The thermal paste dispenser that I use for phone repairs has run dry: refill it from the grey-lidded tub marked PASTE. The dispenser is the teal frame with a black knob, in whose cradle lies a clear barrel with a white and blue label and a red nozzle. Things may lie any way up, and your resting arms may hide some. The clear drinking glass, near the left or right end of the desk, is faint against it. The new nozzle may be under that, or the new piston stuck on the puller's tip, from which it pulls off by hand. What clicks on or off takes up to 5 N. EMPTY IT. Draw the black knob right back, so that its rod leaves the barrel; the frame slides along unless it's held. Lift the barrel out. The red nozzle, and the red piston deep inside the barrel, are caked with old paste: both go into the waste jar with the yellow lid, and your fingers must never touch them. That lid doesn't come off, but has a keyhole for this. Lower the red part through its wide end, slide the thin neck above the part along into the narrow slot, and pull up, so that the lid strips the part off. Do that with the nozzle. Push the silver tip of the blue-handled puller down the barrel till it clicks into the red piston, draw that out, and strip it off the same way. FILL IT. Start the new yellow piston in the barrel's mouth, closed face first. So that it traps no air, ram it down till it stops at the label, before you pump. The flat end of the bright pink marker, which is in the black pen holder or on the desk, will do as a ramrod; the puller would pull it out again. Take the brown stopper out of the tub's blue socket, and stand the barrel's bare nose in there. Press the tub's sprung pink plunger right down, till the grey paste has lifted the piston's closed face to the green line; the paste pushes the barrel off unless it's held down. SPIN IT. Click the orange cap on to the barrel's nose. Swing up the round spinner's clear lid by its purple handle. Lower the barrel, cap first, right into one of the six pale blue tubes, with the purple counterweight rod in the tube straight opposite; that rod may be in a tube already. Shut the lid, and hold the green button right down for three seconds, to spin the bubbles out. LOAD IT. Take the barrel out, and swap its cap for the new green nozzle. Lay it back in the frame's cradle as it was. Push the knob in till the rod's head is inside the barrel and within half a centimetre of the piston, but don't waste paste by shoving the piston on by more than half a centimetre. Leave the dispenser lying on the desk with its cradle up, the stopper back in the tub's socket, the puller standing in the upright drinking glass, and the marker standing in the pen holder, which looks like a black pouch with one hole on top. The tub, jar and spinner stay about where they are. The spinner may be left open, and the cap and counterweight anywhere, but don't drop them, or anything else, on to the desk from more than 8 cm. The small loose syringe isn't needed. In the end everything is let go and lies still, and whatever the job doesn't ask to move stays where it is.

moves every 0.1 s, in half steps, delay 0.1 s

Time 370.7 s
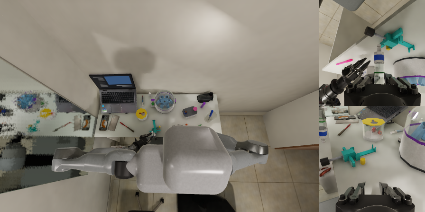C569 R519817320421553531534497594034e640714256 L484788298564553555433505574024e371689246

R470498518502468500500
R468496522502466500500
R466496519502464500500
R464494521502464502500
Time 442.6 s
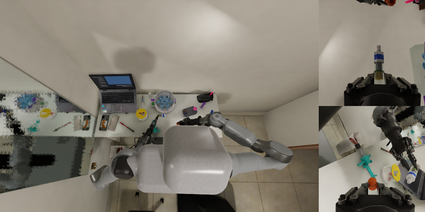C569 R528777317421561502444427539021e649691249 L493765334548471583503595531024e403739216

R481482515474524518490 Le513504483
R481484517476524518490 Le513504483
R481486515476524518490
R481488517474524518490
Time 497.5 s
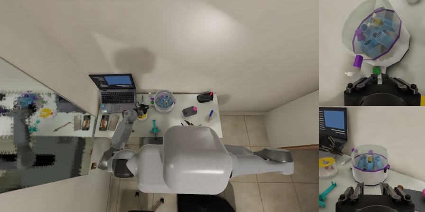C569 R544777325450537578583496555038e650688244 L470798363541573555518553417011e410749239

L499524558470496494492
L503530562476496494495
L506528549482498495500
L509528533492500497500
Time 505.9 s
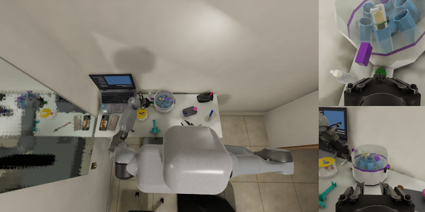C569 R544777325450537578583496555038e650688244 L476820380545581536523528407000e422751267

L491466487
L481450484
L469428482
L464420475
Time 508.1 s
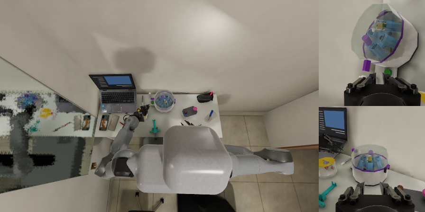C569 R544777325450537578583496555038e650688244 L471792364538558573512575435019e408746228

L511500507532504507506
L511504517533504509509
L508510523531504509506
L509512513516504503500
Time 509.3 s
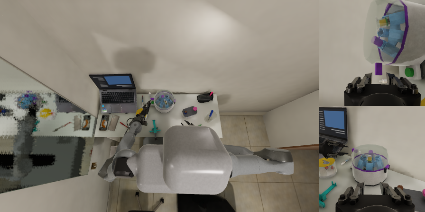C569 R544777325450537578583496555038e650688244 L473791374537528589502595469035e412749226

L505502508
L504500504
L506500502
L506500502
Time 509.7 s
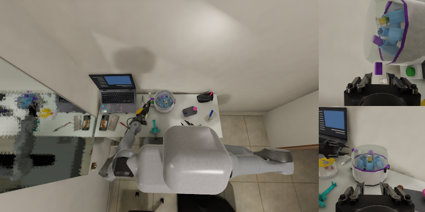C569 R544777325450537578583496555038e650688244 L473792375537527589502596470035e413749227

L504498500
hold
hold
L507504513
L510510523
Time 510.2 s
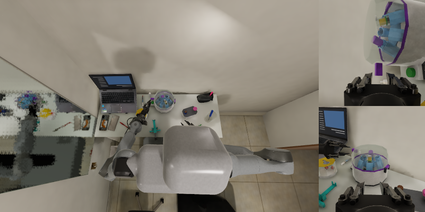C569 R544777325450537578583496555038e650688244 L473792375537527589502596471035e413749227

L513512533
L515514535
L517514537
L515516537
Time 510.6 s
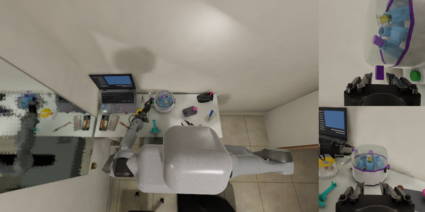C569 R544777325450537578583496555038e650688244 L477794382538526589502596471035e417752233

L508512523500500502490
L502506506500500502490
L498504498500500500492
hold
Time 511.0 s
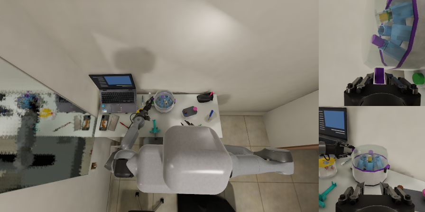C569 R544777325450537578583496555038e650688244 L478795386538526589501596472028e419754237

L498504498
L498504498
hold
L500492500502500506500
L504480500503500512500
L512458501509500519500
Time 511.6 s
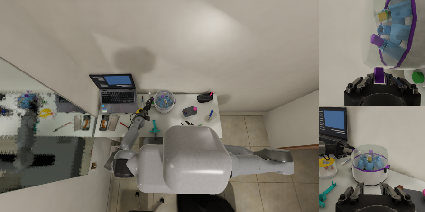C569 R544777325450537578583496555038e650688244 L478795386537526589500596472026e419754237

L516442501514502525500
L526424502518504530500
L532416505517504533500
L540414505517506533500
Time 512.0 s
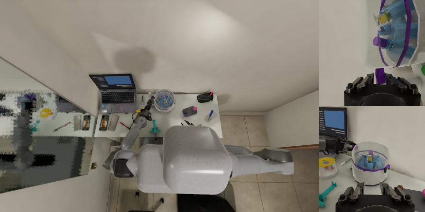C569 R544777325450537578583496555038e650688244 L479788385532528591481596477026e416752238

L546412504520508532500
L550416502519508534500
L552422502517508533500
L558426503518510531500
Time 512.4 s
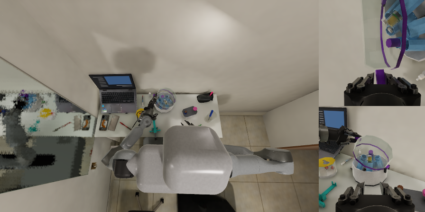C569 R544777325450537578583496555038e650688244 L486774385528527592455588488026e414751243

L560430501517512533500
L562436499515512533500
L566438499513512533500
L570444500513512533500
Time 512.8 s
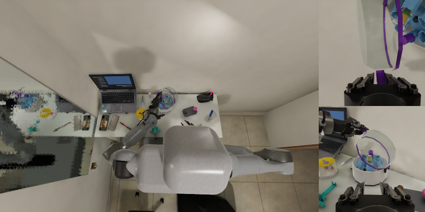C569 R544777325450537578583496555038e650688244 L498761385527525593430572501026e415751253

L574448498513514533500
L574456498511514533500
L577460496511514533500e536504549
L579466496509514533500e540504549
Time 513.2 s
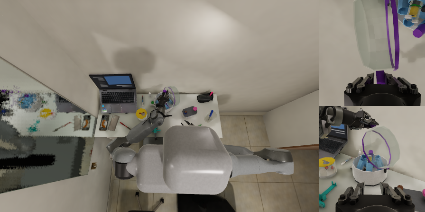C569 R544777325450537578583496555038e650688244 L512753385529525592414550513026e419751264

L574474498508514531500
L548482498507510519500
L538488499505508516500
L540492499504508520500
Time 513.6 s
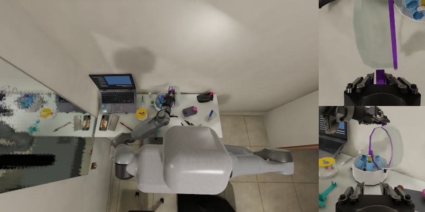C569 R544777325450537578583496555038e650688244 L524749384531527591408532522026e426751272

L546490498505508518500
L534492499503506512500
L528494498501506510500
L522494500501504510500
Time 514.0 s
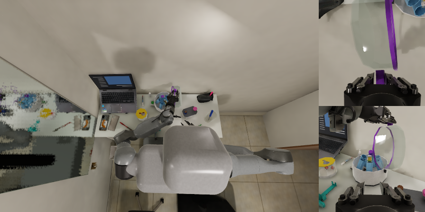C569 R544777325450537578583496555038e650688244 L531749384532530590406520526026e429750277

L522494500501504508500
L518494499502504506500
L516494499502502506500
L516494499504502504500
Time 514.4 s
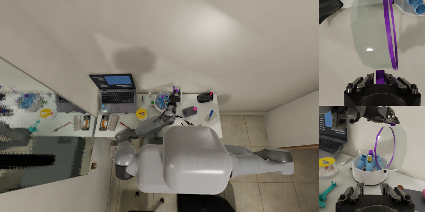C569 R544777325450537578583496555038e650688244 L534749384532532589405515528026e432750280

L518494499502504504500
L516496499502504504500
L512494499
L508496499e499494512
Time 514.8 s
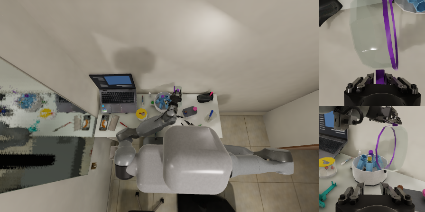C569 R544777325450537578583496555038e650688244 L536749384532532589405511530026e433750281

L506496498e497494510
L504496500
L502496500
L502496500
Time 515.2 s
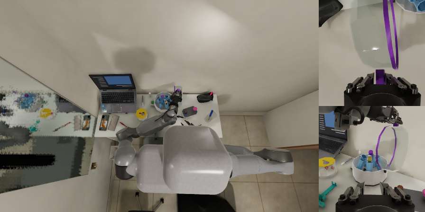C569 R544777325450537578583496555038e650688244 L537748384532531589405511530026e433749282

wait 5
L497496490
L494492479
L489490467500500500510
L485492459498500502511
L478494448496504502508
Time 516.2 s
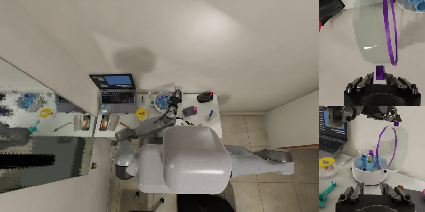C569 R544777325450537578583496555038e650688244 L536746380533531589405511531030e430749281

L475496440496508500500
L467514441492516497500
L466530443486524495500
L461528461488518497500
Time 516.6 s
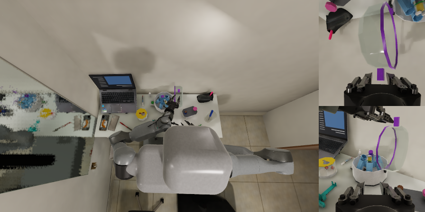C569 R544777325450537578583496555038e650688244 L531748368542535584409514539035e419746275

L460532471490520497500
L458544473486526495500
L457538487490516499500
L460538495490518499500
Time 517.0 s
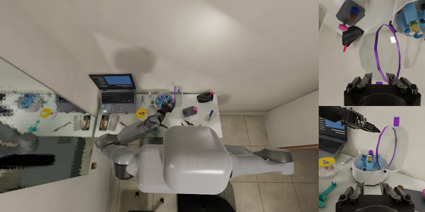C569 R544777325450537578583496555038e650688244 L524755361556540572418521553035e401737268

L461552491486526497500
L451546508490516501500
L459546515490516499500
L461554515488522495500
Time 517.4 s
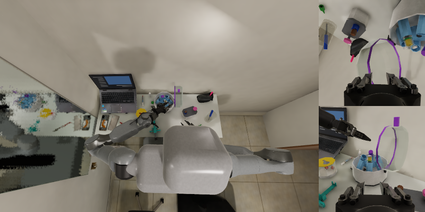C569 R544777325450537578583496555038e650688244 L519764358569544558428528564035e391728266

L450556524490516499500
L456556527490514501500
L462560529488518499500
L457564533488518499500
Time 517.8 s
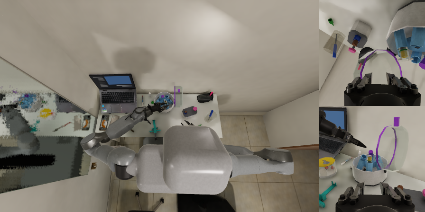C569 R544777325450537578583496555038e650688244 L514773360578545543440536572035e388723267

L468544526494508502500
L478536524496506502500
L486532519494510500500
L480532528496506502500
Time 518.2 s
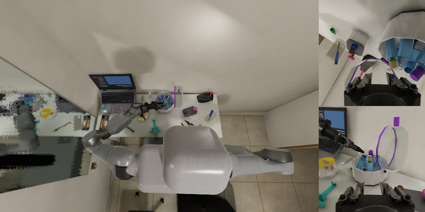C569 R544777325450537578583496555038e650688244 L509781364582546532448540575035e390723271

L482528523496504502500
L489524515496504500500
L491520513498504502500
L491518511
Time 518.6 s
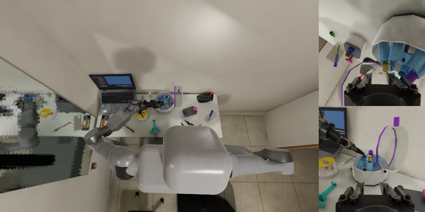C569 R544777325450537578583496555038e650688244 L507785367584547528451542576035e392724275

L493514511498502500500
L493514507
L493512511498502500500
L495512508
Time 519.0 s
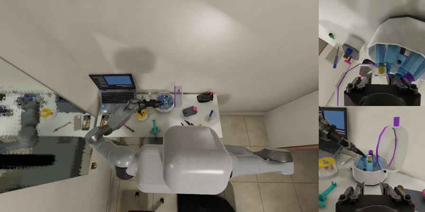C569 R544777325450537578583496555038e650688244 L506788369585547525453543577035e393724276

L495510508
L498508504
L500504502
hold
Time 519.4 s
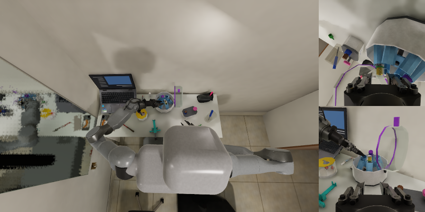C569 R544777325450537578583496555038e650688244 L505789370585547525453544577035e394725278

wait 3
R490512497499500492500 L512512505
R480524496499498486500 L525522508
R458530495499498484500 L535524509
R452540492500498478500 L537526513
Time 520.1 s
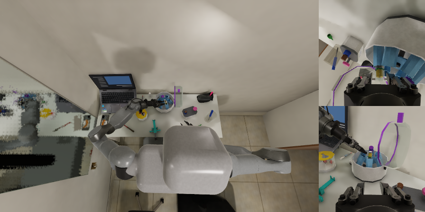C569 R543781325453542578582489556038e649693245 L509792371585547525453544577035e397727279

R443540491498496478500 L525518510
R443542491498498478500 L513512507
R458520497501498490500 L502506506500500502465
R472502496 L502502502500500502465
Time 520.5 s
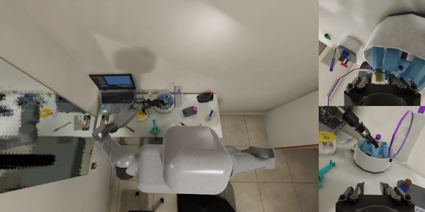C569 R535790323460550577579475557038e644708248 L514795372585547524453544577030e400729281

R494500500 L500500500500500500476
L500500500500500500477
L500500500500500500477
L495482508
L491464515
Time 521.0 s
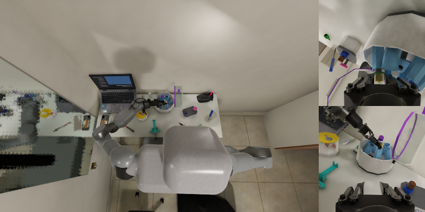C569 R534790323460550577578475557038e643711249 L514795372585547524453543577024e401729282

L488442527
L485430531
L488446523
L488446523
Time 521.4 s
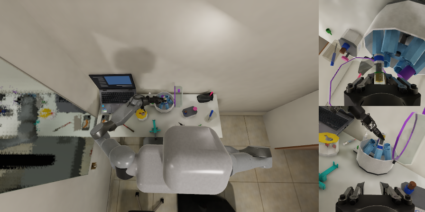C569 R533790323460550577578476557038e643711249 L512785377584548524453544577024e399726284

L486440523
L488444523
L496450506498498496490
L503454484493498493490
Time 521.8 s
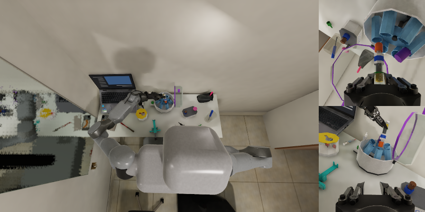C569 R533790323460550577578476557038e643711249 L509776381584548525453543577024e397722285

L511462461491496487490
L519480439487494483490
L522494424483494483490
L516492451491496489490
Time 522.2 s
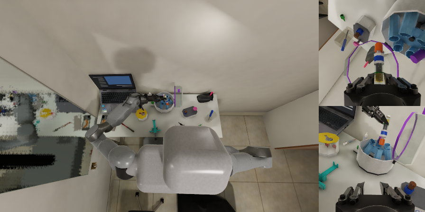C569 R533790323460550577578476557038e643711249 L512770372588542524455554571024e394723279

L514498455491496489490
L519502443487494483490
L520514427483494483490
L514510451489496489490
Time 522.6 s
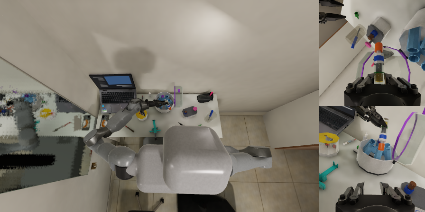C569 R533790323460550577578476557038e643711249 L516770361591535524458565564024e391725272

L511512457491496489490
L514518449489494485490
L517530435485496485490
L514520453489498489490
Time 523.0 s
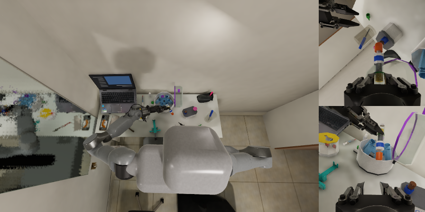C569 R533790323460550577578476557038e643711249 L518773353592529525462572558024e390727266

L511518465493498491490
L510518471495496492490
L511522469493498493490
L508518475493498493490
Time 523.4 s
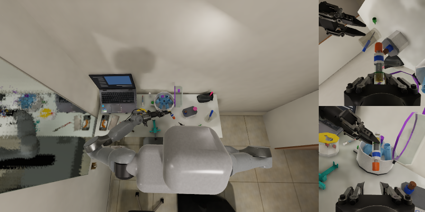C569 R533790323460550577578476557038e643711249 L520778344594524525466578552024e391729261

L505512482494498494490
L505512482496498496490
L505510488
L503508488496500498490
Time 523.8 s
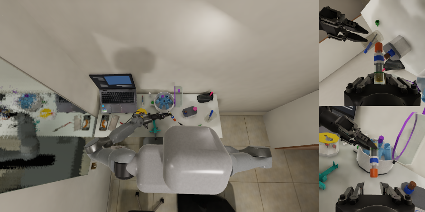C569 R533790323460550577578476557038e643711249 L521780341594522526468580550024e391730260

L503508490
L503508490496500496490
L505508488
L503506492
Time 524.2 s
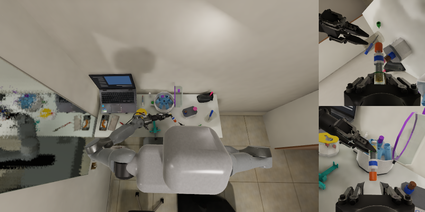C569 R533790323460550577578476557038e643711249 L522782339594521526469582548024e392731259

L500502494
hold
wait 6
R495506512502500502500
R488512523504500502500
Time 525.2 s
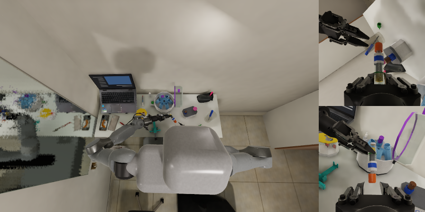C569 R533790324459550577578476557038e643712249 L522783338595520526469582548024e392731258

R485516531
R481516535
R488510523
R493504513
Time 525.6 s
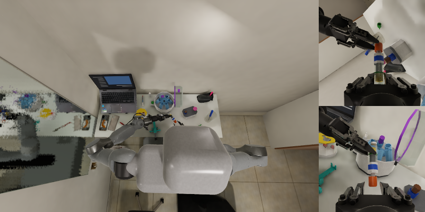C569 R530793329459548577579476557038e640716251 L522783338595520526469582548024e392731258

R495506510
R497504508502500502462
R500500504502500502462
R502502500500500500474
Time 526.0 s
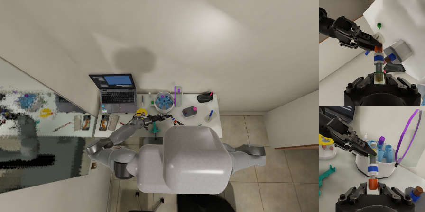C569 R529794331458547578579476557023e639717252 L522783338595520526469582548024e392731258

R502502500500500498480
R502500500500500498480
R502502500498500500480
R509506493
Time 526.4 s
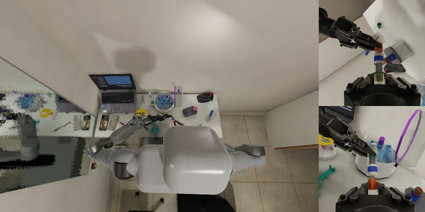C569 R529794331458547578579476557021e639717252 L522783338595520526469582548024e392731258

R513512489
R513512489
R515516487
R513514489
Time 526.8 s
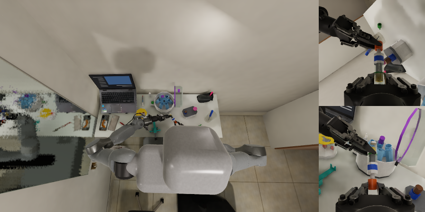C569 R530795330458547578579477557021e640716251 L522783338595520525470582548024e392731258

R513512491
R511510491
R511510491
R511510491
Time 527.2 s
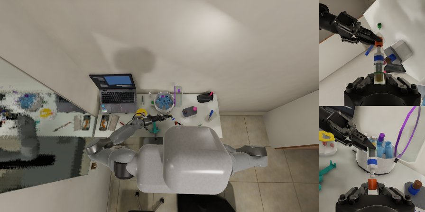C569 R532797328458547578579476557021e640716250 L522783338595520525470582548024e392731258

R509508493
R506506494
R504502496
hold
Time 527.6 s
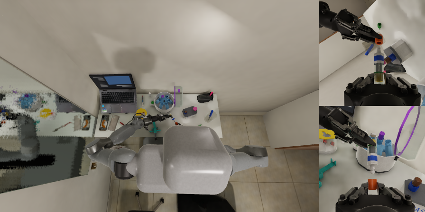C569 R533798327458548577579476557021e641715250 L522783338595520525470582548024e392731258

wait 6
R508506499496494496490
R518512499491486489490
R532514505487478483490
R540514507485474483490
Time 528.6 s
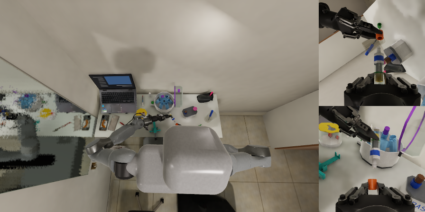C569 R534801324455554571573476565021e643710250 L522783338595520525469582548024e392731258

R547514512485472481490
R549514512486472479490
R549512516487472481490
R547514514485472481490
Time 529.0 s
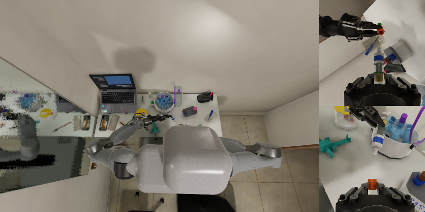C569 R540806323449569552553478582021e647699251 L522783338595520525469582548024e392731258

R551516516486474479490
R545512518487474481490
R543514515485472481490
R541516515485472481490
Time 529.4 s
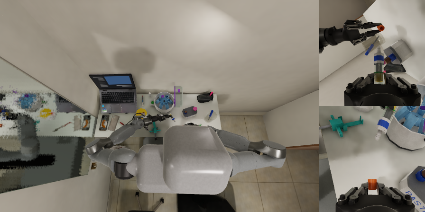C569 R547811321450580534534483592021e648694252 L522783338595520525469582548024e392731258

R537514519487472483490
R535514515485472483490
R535516513485472483490
R533516513485472483490
